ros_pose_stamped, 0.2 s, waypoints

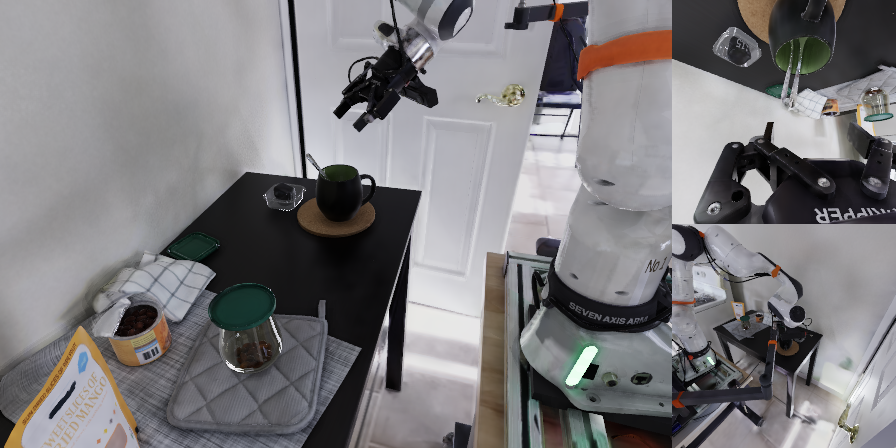R 438 -323 229, 56 55 -62, -70 72 0, 83. Camera 168 501 541, 29 -79 -54, -95 -32 -4
pose: {position: {x: 0.4375, y: -0.3225, z: 0.2288}, orientation: {x: -0.338, y: 0.834, z: 0.165, w: 0.404}}
gripper: {position: 0.0833}

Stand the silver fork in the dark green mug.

pose: {position: {x: 0.4391, y: -0.3249, z: 0.2281}, orientation: {x: -0.339, y: 0.834, z: 0.165, w: 0.403}}
gripper: {position: 0.0835}
